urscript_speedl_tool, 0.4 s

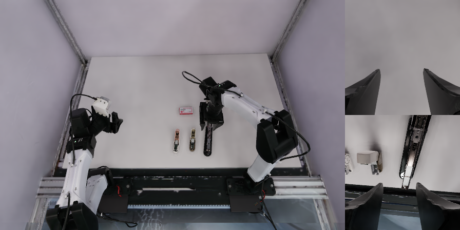R 134 848 410, -11 99 6, 99 11 0, 43. L -285 798 435, 37 43 82, 91 0 -41, 59. Camera 957, -3 87 49, 100 3 0

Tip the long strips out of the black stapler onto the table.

speedl(in_tool([-0.015, 0.011, 0.013, -0.10, -0.07, 0.15]), a=5) # right
rq_move(131) # right
speedl(in_tool([-0.002, -0.003, 0.000, 0.01, -0.01, 0.00]), a=5) # left
rq_move(76) # left
